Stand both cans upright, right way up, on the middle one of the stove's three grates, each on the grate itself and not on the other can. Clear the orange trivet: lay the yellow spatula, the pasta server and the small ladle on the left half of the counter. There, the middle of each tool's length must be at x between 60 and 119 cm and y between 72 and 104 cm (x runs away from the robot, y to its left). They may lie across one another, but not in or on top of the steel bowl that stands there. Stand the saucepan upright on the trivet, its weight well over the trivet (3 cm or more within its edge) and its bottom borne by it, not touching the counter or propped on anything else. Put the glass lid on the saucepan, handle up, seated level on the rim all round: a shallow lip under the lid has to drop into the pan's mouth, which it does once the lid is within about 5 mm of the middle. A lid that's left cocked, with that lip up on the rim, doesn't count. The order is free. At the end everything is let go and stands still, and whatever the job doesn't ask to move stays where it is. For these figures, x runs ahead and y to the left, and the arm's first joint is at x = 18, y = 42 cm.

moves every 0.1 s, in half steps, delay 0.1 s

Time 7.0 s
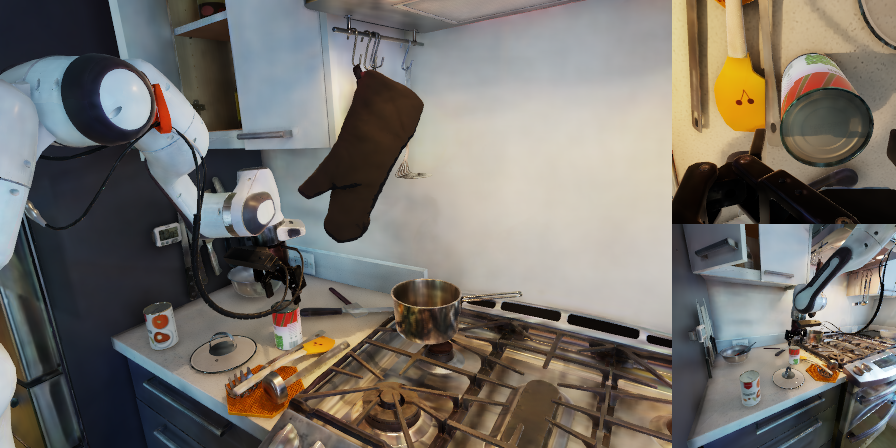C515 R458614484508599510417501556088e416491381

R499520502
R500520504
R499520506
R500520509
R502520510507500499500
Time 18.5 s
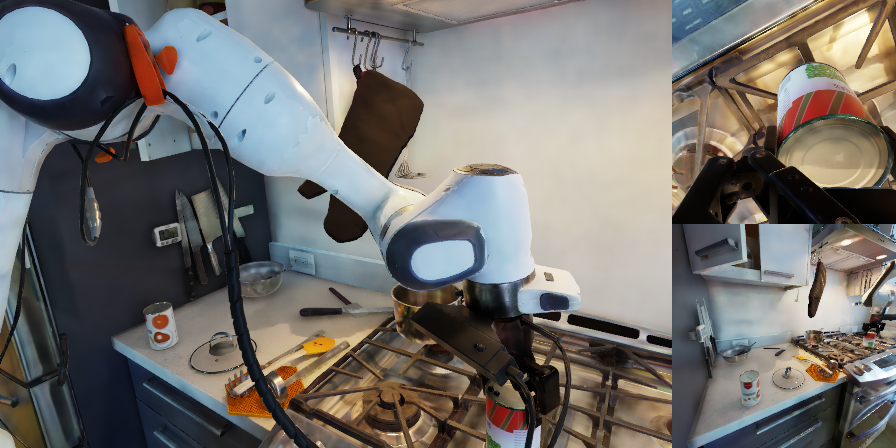C515 R555608367514599504458502591074e440490353

R566500493503500504490
R556500495
R543506499
R530512502
R522514504
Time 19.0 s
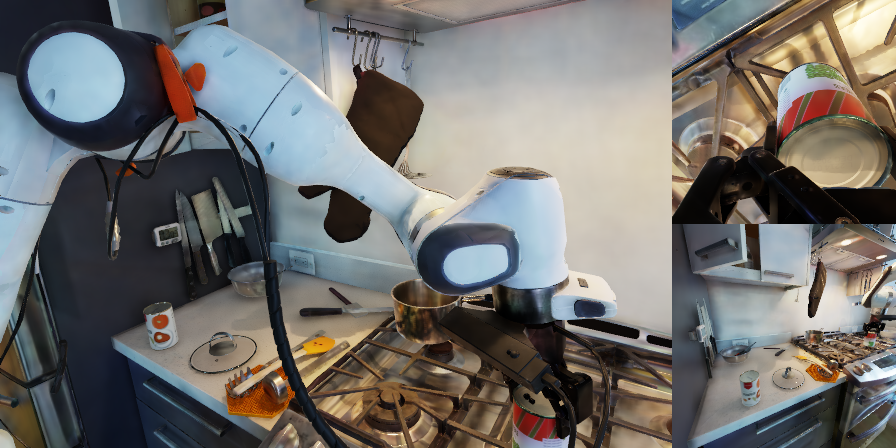C515 R563610365513599504460502592074e446495354

R519514507504496502490
R517508506504496500490
R517506506504496500490
R519504507504496500490
R519504507505494498490
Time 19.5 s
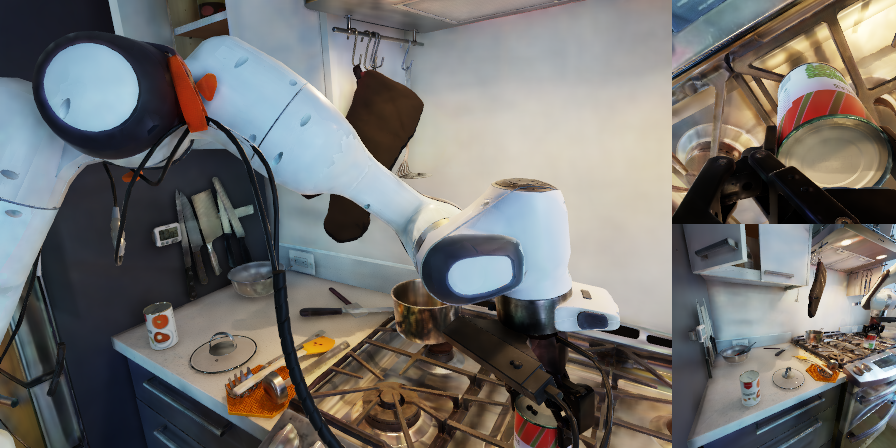C515 R562613365512599503461502592074e447497355

R519506507505494498490
R519502507505494498490
R521500508505496498490
R521498508505496498490
R521498508505496498490
R521498508505496498490
R519498507505494498490
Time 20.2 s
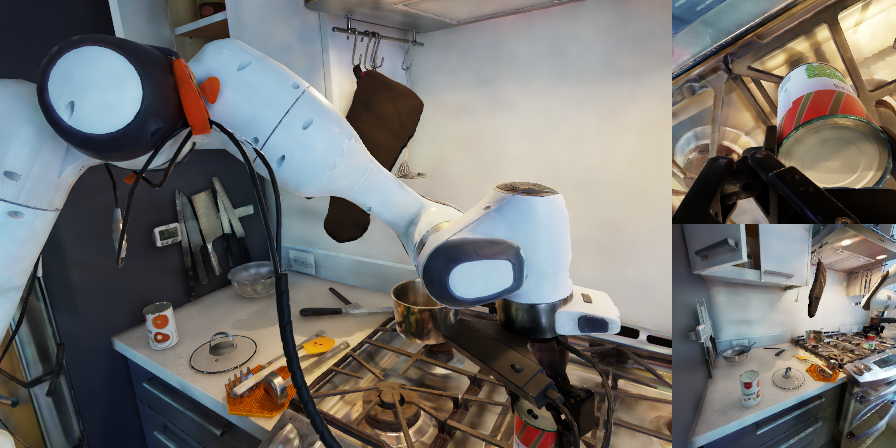C515 R563614365512599504460501592074e448498355

R517498506504496497490
R512498504
R506498501
hold
hold
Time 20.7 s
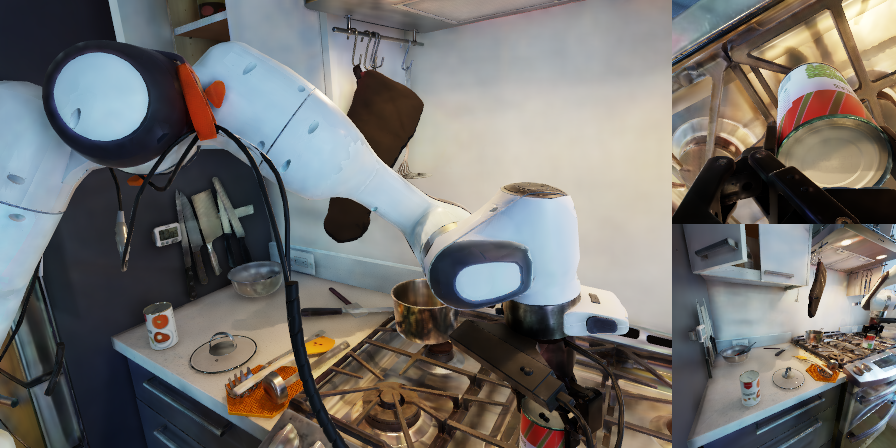C515 R565614366513599506459500591074e449499354

hold
hold
hold
R497500501500500500515
R497500501500500500515
R497500501500500500515
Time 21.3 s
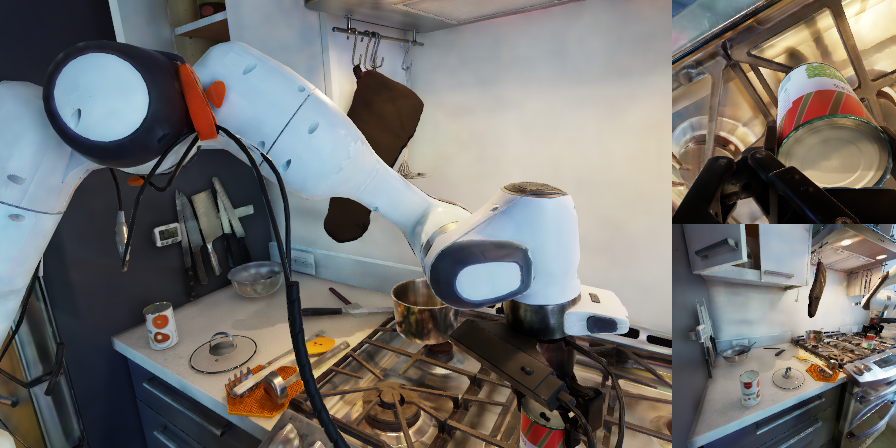C515 R565614366513599506459500591079e449499354

R496500500499500502509
R492506498
R490508497
R490508497
R490508497
R490508497
R492506498
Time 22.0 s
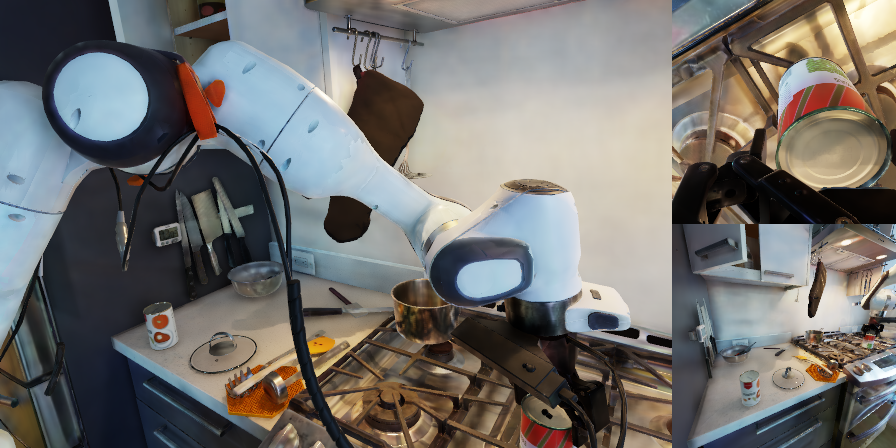C515 R566613366514599506459500591088e449499354

R494504499
R496478500
R498452499
R481420511500496500500
R465392521500494500500
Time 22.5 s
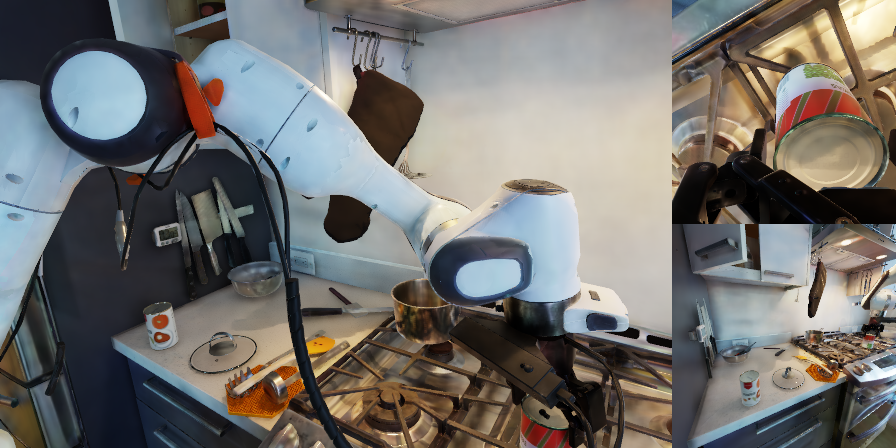C515 R565612366512599506459500591088e448498354

R443412534499490497500
R420442543498490499500
R403476546498488499500
R419496531498492499500
R424500531497492496500
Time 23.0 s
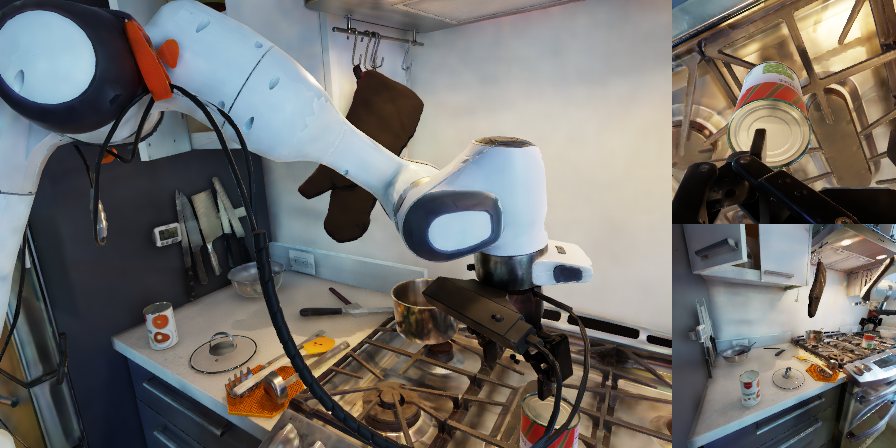C515 R555601374511599508452498588088e439490353

R426500532498492495500
R420496538499490493500
R437492531499492493500
R434490534500492491500
R432490538500492491500
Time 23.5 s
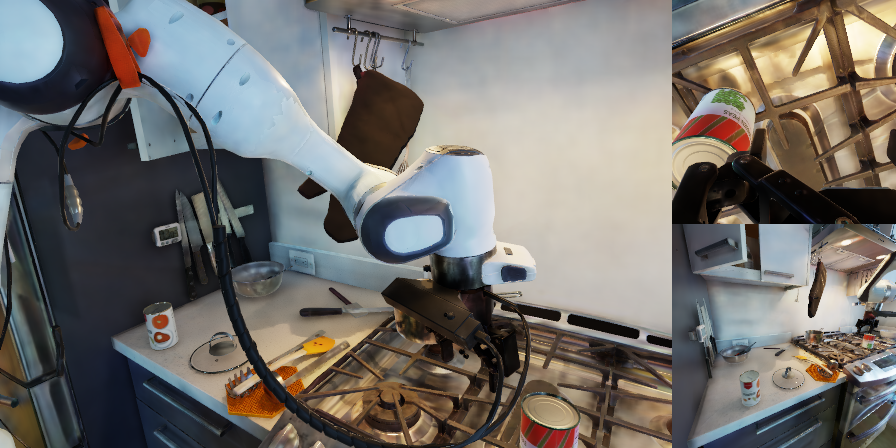C515 R541602382510599509446497584088e431484353

R423492542502490492500
R438492534501494494500
R436490535501492494500
R435490537500492491500
R428492542500492491500
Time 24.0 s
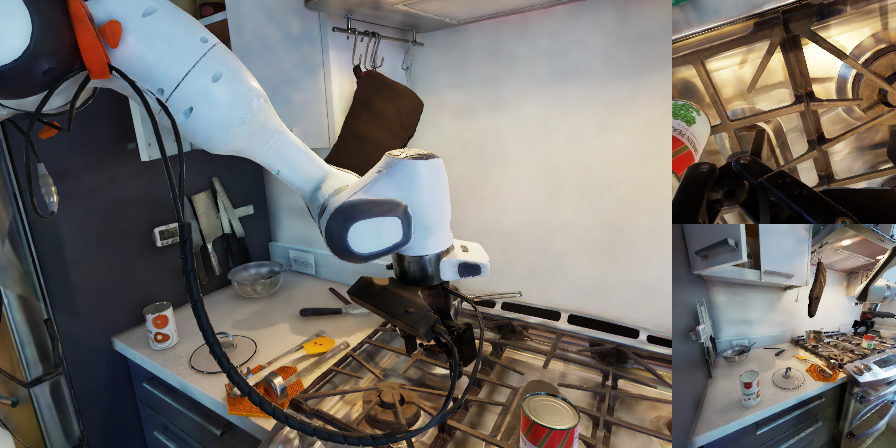C515 R528603390509599511440497580088e424480352

R443492534500494491500
R439490537502494492500
R436490538502494492500
R429492543502492492500
R443490534502494492500
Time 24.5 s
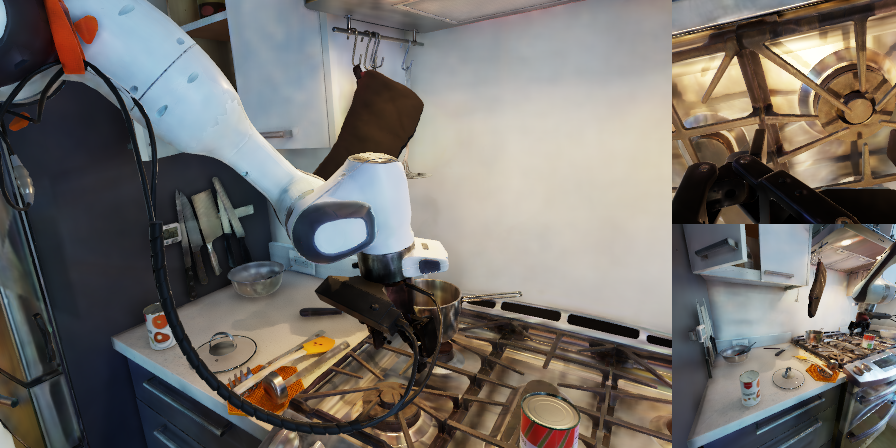C515 R516604398508599512434496575088e418478350

R441490538502494492500
R438490538503494490500
R430492546503492490500
R445490535502494492500
R441490538502494492500
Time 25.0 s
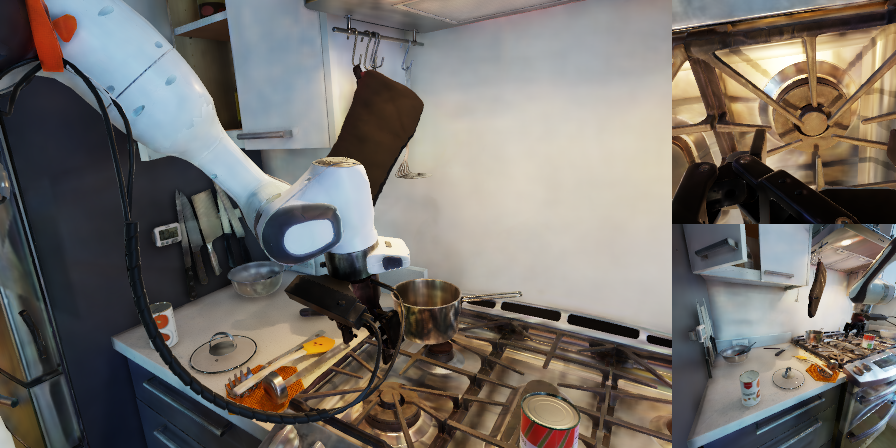C515 R503605407508599513429496570088e413476349

R440490539502494492500
R432490546503492490500
R447490538504496491500
R445490539504494491500
R442490540504494493500
